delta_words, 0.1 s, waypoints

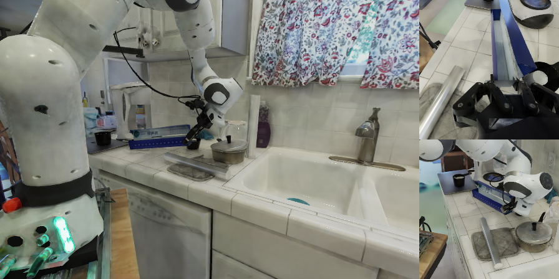R -100 239 946, -62 76 19, 28 -1 96, 45. Camera 306, 0 24 97, 100 -2 0

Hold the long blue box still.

R right 8 down 45 near 6 tipnear 2 ccw 1 tipright 3 close 40
